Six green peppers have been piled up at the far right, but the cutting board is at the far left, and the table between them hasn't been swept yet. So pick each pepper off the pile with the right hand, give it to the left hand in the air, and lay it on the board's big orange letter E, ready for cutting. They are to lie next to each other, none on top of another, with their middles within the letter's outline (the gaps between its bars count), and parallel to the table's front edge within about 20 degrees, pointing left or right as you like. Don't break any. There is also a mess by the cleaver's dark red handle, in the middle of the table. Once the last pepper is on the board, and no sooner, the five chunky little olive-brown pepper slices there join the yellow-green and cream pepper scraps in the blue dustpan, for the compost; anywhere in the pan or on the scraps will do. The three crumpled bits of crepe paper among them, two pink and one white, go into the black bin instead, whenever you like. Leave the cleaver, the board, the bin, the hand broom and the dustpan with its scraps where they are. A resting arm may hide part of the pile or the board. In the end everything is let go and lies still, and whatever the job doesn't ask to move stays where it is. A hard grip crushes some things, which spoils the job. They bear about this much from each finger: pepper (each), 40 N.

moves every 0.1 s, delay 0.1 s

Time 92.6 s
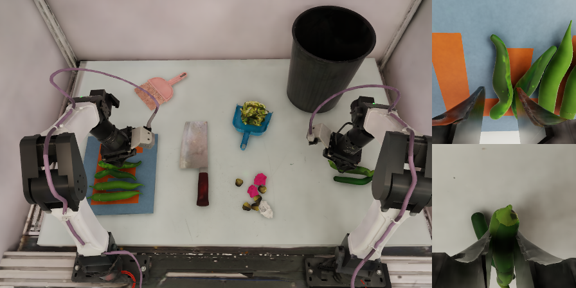C559 R585734367475597504530504595021 L423730369530596499508497400033

R501487508505500499490 L500493500
R500494504 L500496501
R500501500
R500503499
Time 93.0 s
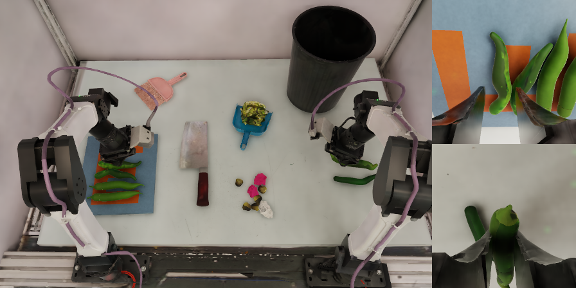C559 R586730369475597508530499595021 L423728369529596501508498400033

R500503499
R500503499
R500503499
R500503499
R500503499
R500502499
R500503499
R500503499
R494488499497503507490 L507487500498497493527
R489473499496506515490 L513472499496494486527
R477461500494508522490 L527463497494491479520
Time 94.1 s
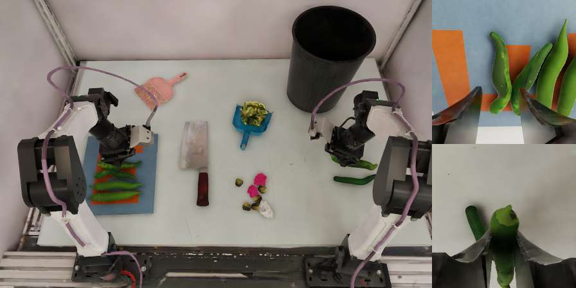C559 R585729369474596508530500595021 L423727370530595501508498400049

R466456500494510527490 L539463492492489473500
R457462495491510529490 L550472484489489471500
R451469490489510531490 L555476482488489470500
R459477491490508526490 L546480486490490476500
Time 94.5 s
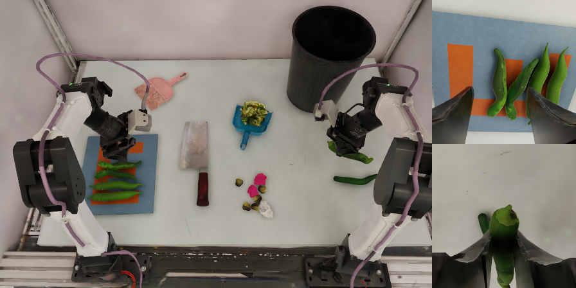C559 R578717371457590509537508593020 L430717370548588501517492402060

R456477494491507526490 L550479489492491476500
R452476496492507526490 L553478491493490475500
R457478499494506523490 L546480492495492478500
R455477500494507524490 L549482492495491476500
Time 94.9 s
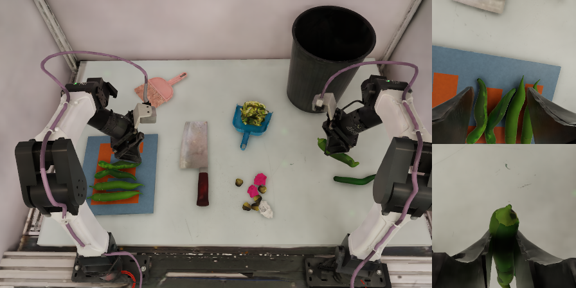C559 R568712370440580507540522589020 L442713367563578500523481405060

R453475501494508525490 L551484493495490475500
R459477501495507523490 L546487495495492478500
R455476502495508524490 L549485497496492476500
R453475503496509526490 L551483500496491475500
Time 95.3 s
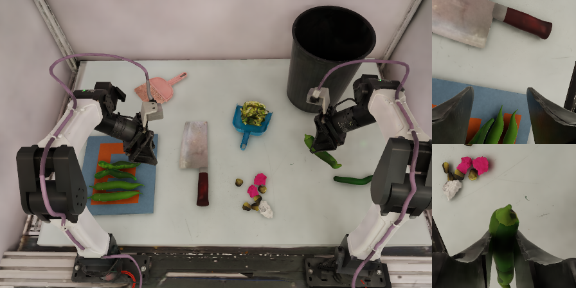C559 R556707369426567506541537584020 L454710365576565502528470409060

R459478503497508523490 L544486499497492477500
R456474504498508525490 L548483500497492476500
R454470508500508526490 L550481504497491474500
R460473507500507523490 L544483504498492477500
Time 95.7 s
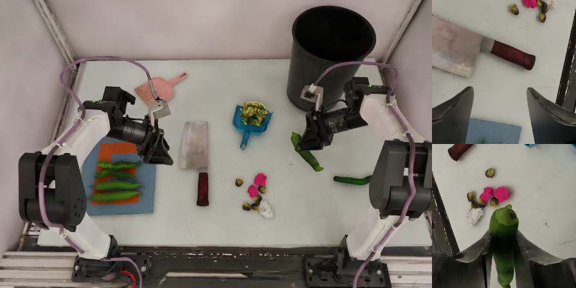C559 R547705369417556508540548578020 L464709363584554506531461413060

R456472509500507525490 L547481505498492476500
R455470512501507526490 L548477509499492474500
R461473510501506524490 L542479508500494477500
R458469513502506525490 L545476509500494475500
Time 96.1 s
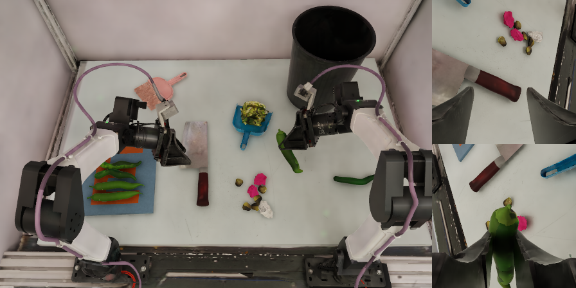C559 R534703368409539514537561570020 L478709362592538513532448421060

R456466517503507526490 L547473512501492474500
R463468515504505523490 L541476509502494477500
R459466515504505525490 L545478510501493477500
R458464516505506525490 L544481513500491477500
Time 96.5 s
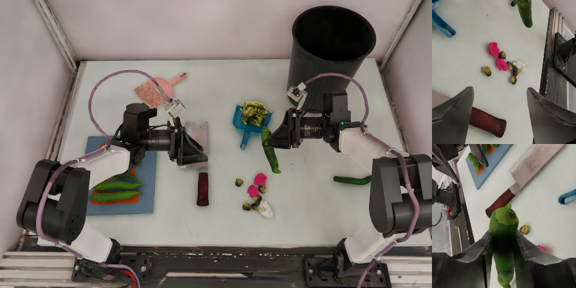C559 R524702371405526520532569564020 L487706364596523517528441424060

R462467515506505523490 L538483513501491479500
R464474515505505519490 L532482513503492483500
R470479515505505515490 L526479513505493486500
R477479514506505512490 L523481511505494489500
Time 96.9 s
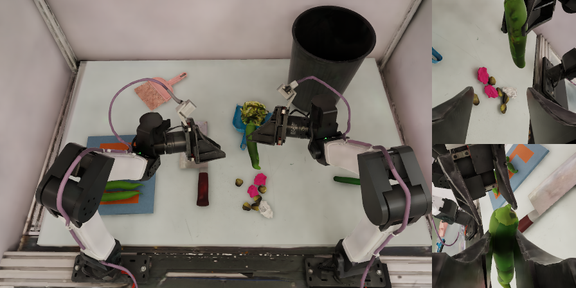C559 R513698373403510522522575562020 L499705366597510523523434429060

R483481513507505509490 L520485509505495491500
R486485511506505507490 L517487509505496493500
R488488511506504505490 L515487509506497494500
R489489510506504504490 L514488509506497494500
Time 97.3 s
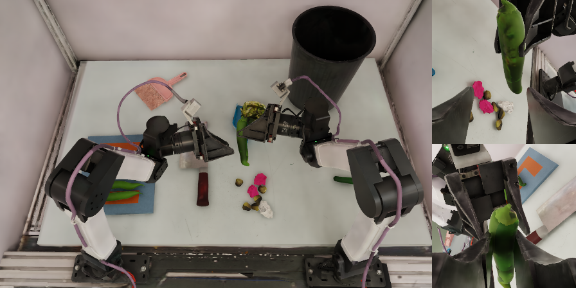C559 R507695374403503524517577561020 L504703368596505526522432430060

R489490511506504504490 L513489507506498495500
R489489511506504504490 L513491506505498495500
R490488511507503504490 L511491505505498495500
R493488511507503504490 L509491505505499495500
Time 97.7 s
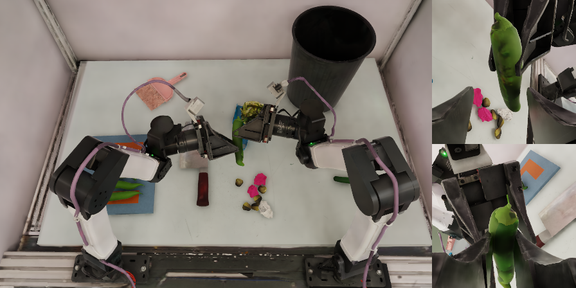C559 R505696374403502525517578560020 L507703369596503527522431431060

R496487511508503503490 L506492504505499496500
R497486510508503503490 L505492503506499497500
R497486510509502503490 L504491503506499497500
R497486509508502503490 L504491502506499497500
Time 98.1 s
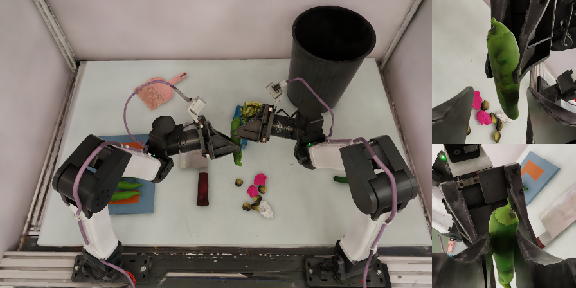C559 R504696375403502526518578560020 L507703369596502528522431431060

R497488508508501503490 L504492502505500497500
R498492505505501502490 L503494501504500498500
R499497502503501501490 L502497501503500498500
L500498500
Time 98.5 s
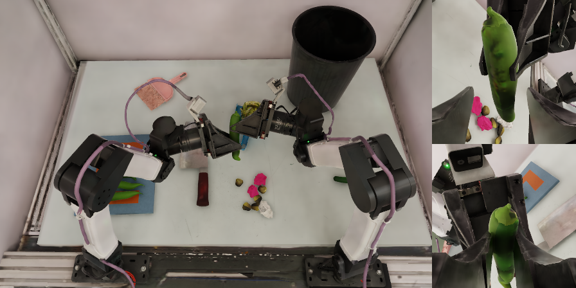C559 R504693377404498527516575564020 L508701370596499528520433428060

hold
hold
R501502499 L499502499
R501502499 L499502499
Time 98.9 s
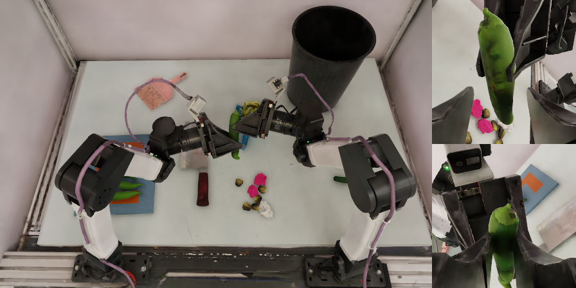C559 R504692377404497528516574565020 L509700370596497528520435427060

R501502499 L499502499
R501502499 L499502499
R501502499 L500502499
R501502499 L499502499
R501502499 L499502500
R501502499 L500502500499500501493
L501503500499500501493
R501502499 L501502500499500501486
R501502499 L501502500499500501486
L501502500499500501486
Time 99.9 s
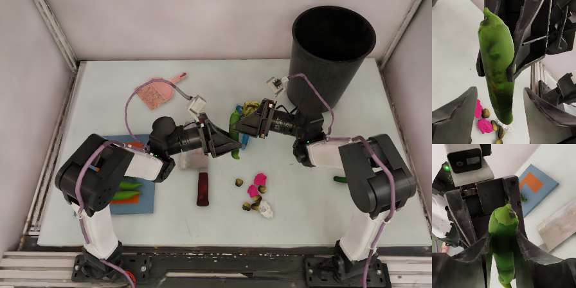C559 R504692377404497528516574565020 L509700370596497528520434427048

L501502500499500501486
L501502500499500501486
L501501500499500501486
L501500501500500500486
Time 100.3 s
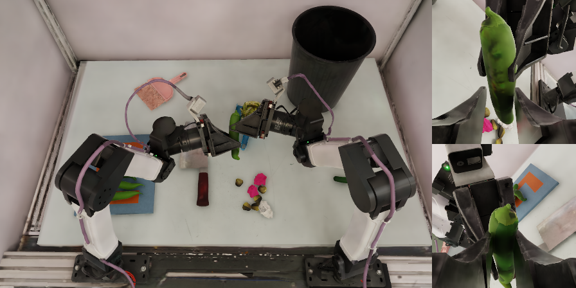C559 R504693377404497528517575565020 L509701370596498528520434428026

L501500501500500500486
R500498500 L500500502500500500487
R500498500 L500500502500500500489
R500498500 L500499502500500500489
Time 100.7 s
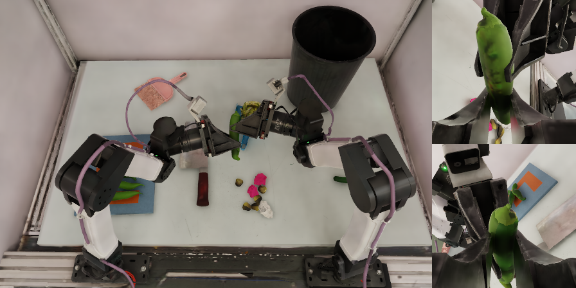C559 R504693377404498528517575564020 L509701369596498528520434428018

R500498500 L500499502500500500493
R500498500 L500499502500500500493
R500498500 L500499501501500500493
R499498500
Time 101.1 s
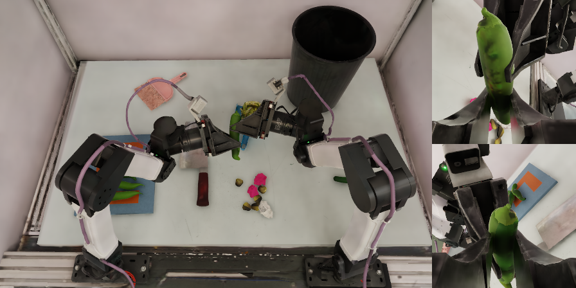C559 R504693377404498529517575564020 L509701370596499528520433428018

R499498500
R499498499501499500526
R499498500501499500526
R499498500501499500522
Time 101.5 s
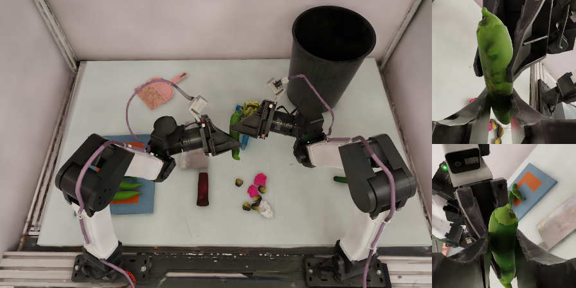C559 R504693377404498528517575564033 L509701370596499528520433428018

R499498500
R499498501
R499498501
R499498501
R513499497502499497500 L485500497501501503490
R526501493503497494500 L471501494502503506490
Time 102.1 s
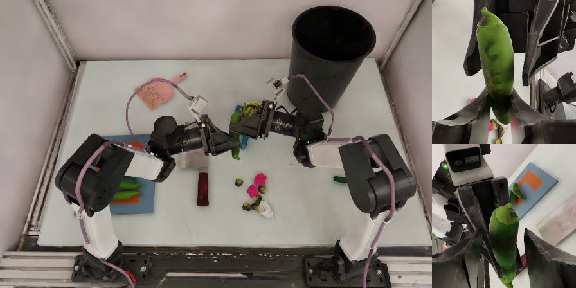C559 R504693377404498527517575564045 L509701370596499528520434428018

R527501493503497494500 L470502492502503506490
R535503490504495489500 L462500488503506510490
R536510486503492485500 L461502484504510515490
R531514484501492484500 L464505482503511515490
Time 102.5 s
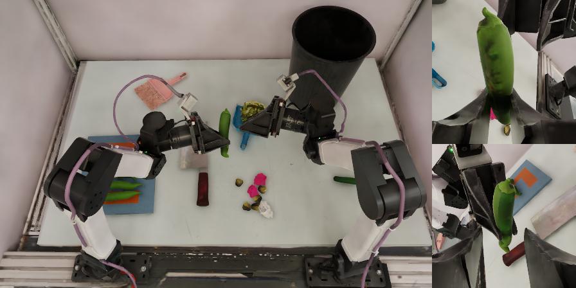C559 R512691376403502525520570569045 L501701371596504528524438426018

R534513485503491483500 L459507484503512517490
R537517482503490481500 L459510484503514519490
R533519482500490483500 L464511484501514517490
R537521478500489482500 L461510482500514518490
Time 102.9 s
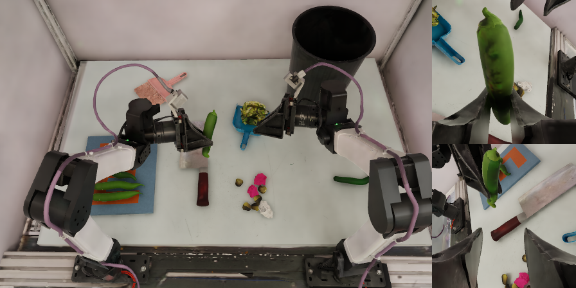C559 R522692376404518520527559576045 L487701372595521522530449419018

R539522472500488481500 L459512479500515518490
R534522472498488484500 L463511477498514516490
R537526471497488483500 L459511478498515516490
R540530470496488481500 L458516476496516517490
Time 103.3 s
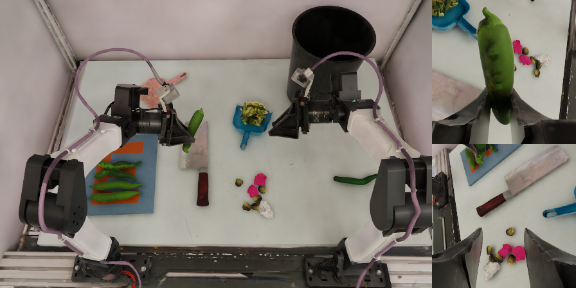C559 R531692374406530516529549582045 L477701373592535518532460414018

R535528471496490483500 L464517477495514514490
R536525471497490482500 L460516477496513516490
R538523472498489482500 L459514477496513517490
R533520476497490484500 L464510481497511515490
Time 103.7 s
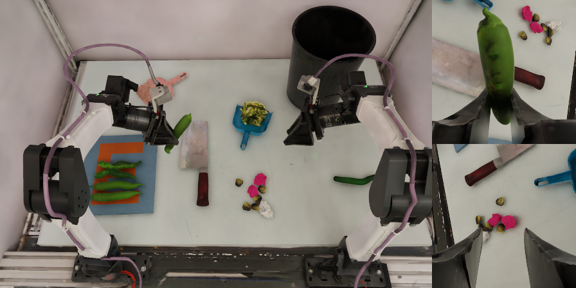C559 R541697370411545510530541586045 L466705373587549509528467410018

R537520478498490483500 L461510485497511516490
R538521476498490482500 L459511484497511517490
R534519478497491484500 L464508486496510514490
R537520479497491483500 L461509487497510515490
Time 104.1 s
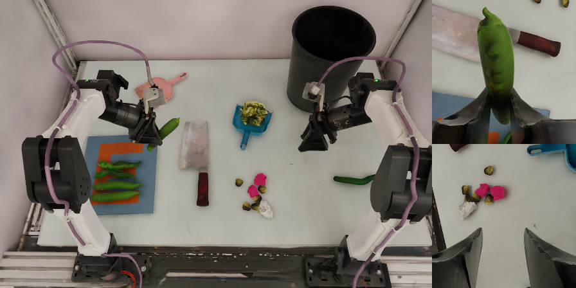C559 R552702368421561506530529591045 L452707375576565504524478406018

R538520479498490482500 L459510487497510516490
R534518480497491484500 L465509487496509514490
R536520479498491483500 L462510489497509516490
R538520479498490482500 L460512489497510517490
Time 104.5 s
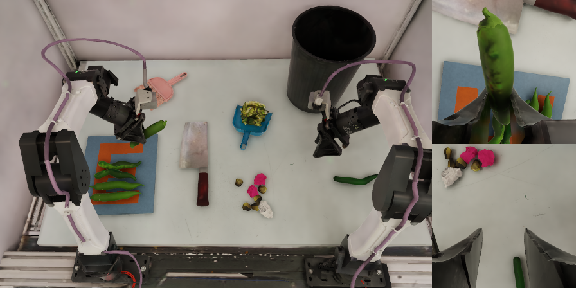C559 R561705366430571505527521594045 L442710377566575502520485403018

R533518479498491485500 L465510488496509515490
R535521476498491484500 L462513489497509516490
R535524474498491483500 L460516490497509516490
R531521475498492484500 L466515489497508514490
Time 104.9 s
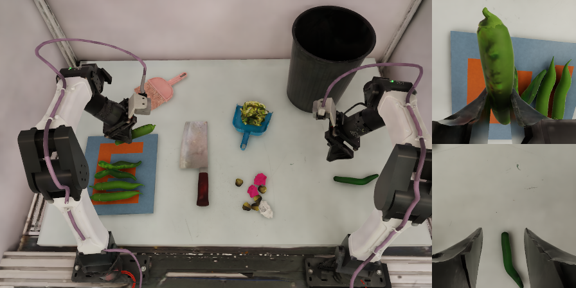C559 R571710365442581503523513596045 L431713378552585501514492401018

R531522480500491483500 L466519491497508515490
R530522483501491484500 L468520492498508515490
R529524483500492485500 L470522493499508514490
R523519484499494489500 L478520490497505510490
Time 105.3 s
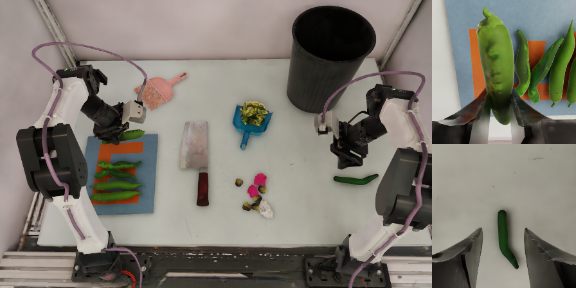C559 R580716362457590502516505599045 L420718380536593500506498400018

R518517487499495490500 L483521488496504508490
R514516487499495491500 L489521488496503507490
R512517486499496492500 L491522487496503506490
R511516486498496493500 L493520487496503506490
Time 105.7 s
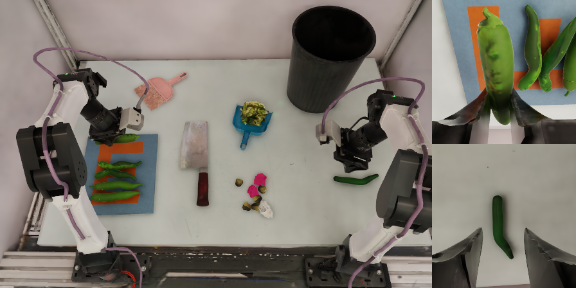C559 R584720362464593503513501599045 L416722380528596501502500400018

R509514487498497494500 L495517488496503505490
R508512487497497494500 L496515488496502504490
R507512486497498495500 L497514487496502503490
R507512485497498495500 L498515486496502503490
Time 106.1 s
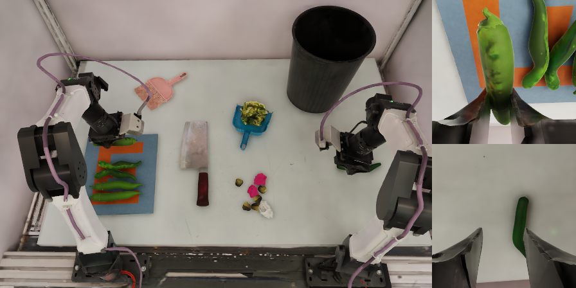C559 R587723362470595505510498599045 L412726381522598502499502400018

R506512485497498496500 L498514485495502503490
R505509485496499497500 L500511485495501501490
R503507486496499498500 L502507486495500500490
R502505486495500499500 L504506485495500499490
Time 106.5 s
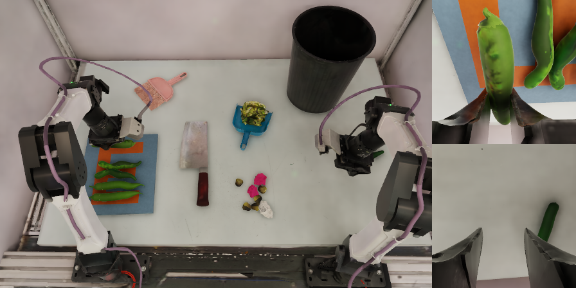C559 R588724362474596506508496600045 L411728381519598503498503400018

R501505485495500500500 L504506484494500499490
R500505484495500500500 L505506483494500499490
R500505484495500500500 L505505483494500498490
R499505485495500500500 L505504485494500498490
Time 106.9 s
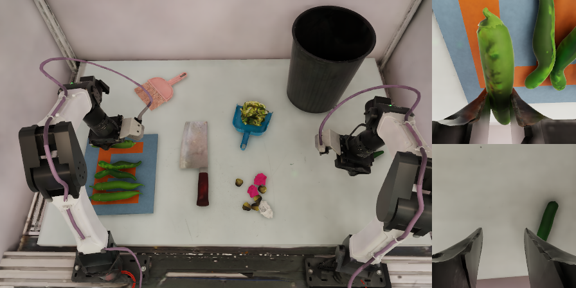C559 R588725361474596506508496600045 L411729380518598502498502400018

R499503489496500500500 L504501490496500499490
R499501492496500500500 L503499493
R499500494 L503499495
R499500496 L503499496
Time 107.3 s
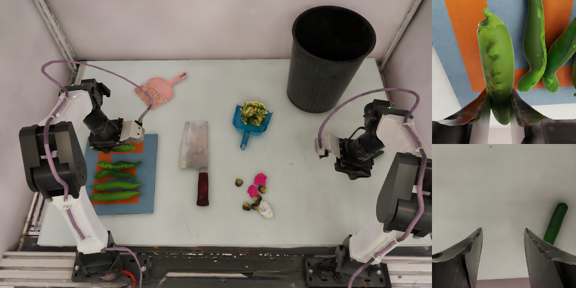C559 R588726359474597503508499600045 L411730378519598499498499400018

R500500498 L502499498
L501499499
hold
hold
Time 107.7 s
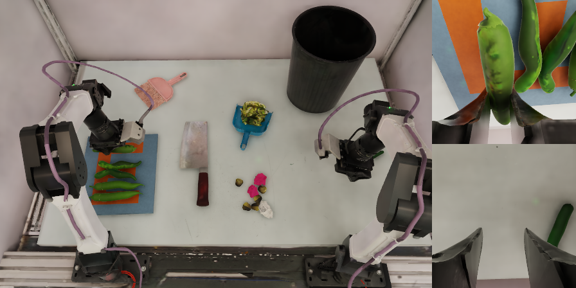C559 R588726358474597501508501600045 L412730377519598497497498400018

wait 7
R506500515501501500500 L501502501
R513499529501502500500 L501505500
R513500529 L501505501
R516502531500503500500 L500506503
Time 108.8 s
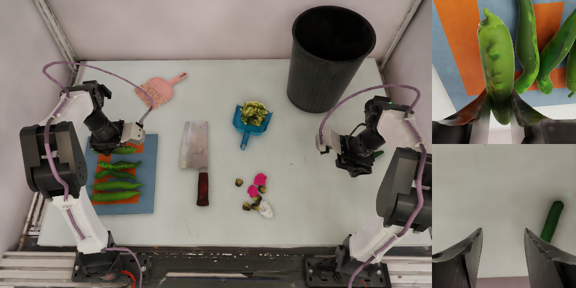C559 R590725363474597503509500600045 L412730376519598496497496400018

R516503530499503501500 L500506506503499500490
R518503537499504501500 L500508505503498500490
R517514533499504501500 L500510505
R512522522499504501500 L500509506
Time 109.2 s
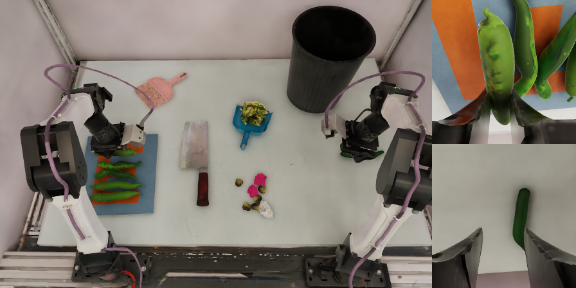C559 R595726375475597504512499599045 L412732375519598496498496400018

R507526513498504501500 L499509507
R505521512500503500500 L499507507
R505518512502503500500 L499508506
R504515510503503499500 L499508506
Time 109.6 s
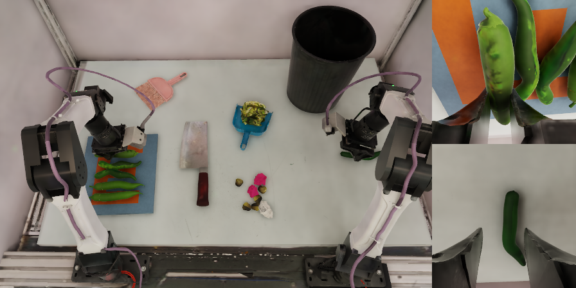C559 R597733378474596501514503599045 L412734375519598497498497400018

R503515508503502500500 L500509505
R502516505502502500500 L500508505
R501518501 L499509505
R500519498 L499509505
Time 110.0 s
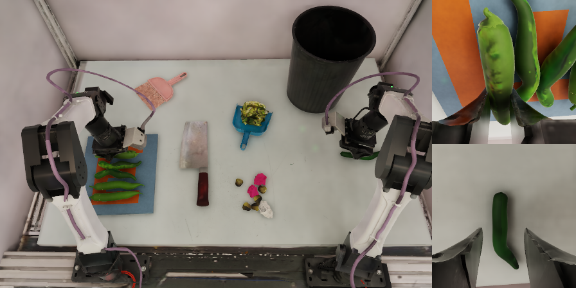C559 R598735381475597504514500599045 L412735375519598498498498400018

R500519497 L500509505
R500519498 L500510504
R500516498 L500509504
R500513498 L500509503
